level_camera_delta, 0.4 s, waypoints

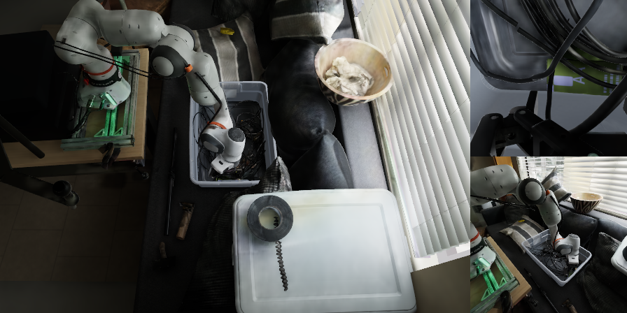R -59 1428 592, -17 97 -17, 99 17 -2, 87. Camera 1149, 0 89 45, 100 0 0

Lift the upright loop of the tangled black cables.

R508511502500501501500
